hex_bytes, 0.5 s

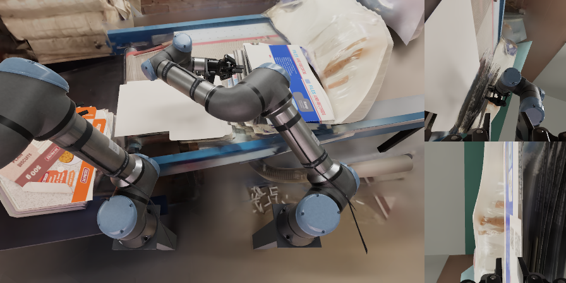R 130 771 789, 99 16 7, -15 99 -5, 20. L -500 721 530, 80 15 58, -7 -94 34, 35. Camera 941, 0 88 47, 100 0 0

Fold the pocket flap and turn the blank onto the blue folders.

7F9801809800800800C5780080080080080080099E
